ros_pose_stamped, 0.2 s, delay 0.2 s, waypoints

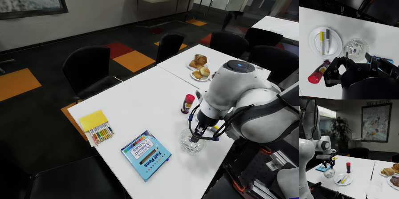R 351 152 100, 0 -1 -100, -30 95 0, 71. Camera 248 528 607, 54 -46 -71, -58 -81 8
pose: {position: {x: 0.3505, y: 0.1517, z: 0.1003}, orientation: {x: 0.153, y: -0.988, z: 0.003, w: 0.003}}
gripper: {position: 0.0714}

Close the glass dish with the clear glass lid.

pose: {position: {x: 0.3499, y: 0.1512, z: 0.1046}, orientation: {x: 0.156, y: -0.988, z: -0.001, w: 0.002}}
gripper: {position: 0.0876}
